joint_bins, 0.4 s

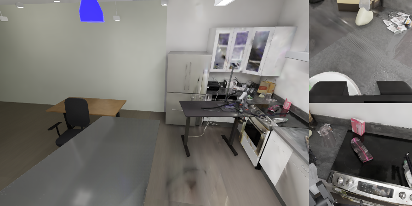R joints 47 155 131 -10 4 3, 477 494 67, 62 56 -55, 67 -75 -1, 9. Camera -1132 -2548 1230, -13 90 -42, 99 14 0

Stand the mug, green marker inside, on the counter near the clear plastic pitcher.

128 127 126 130 130 129 127
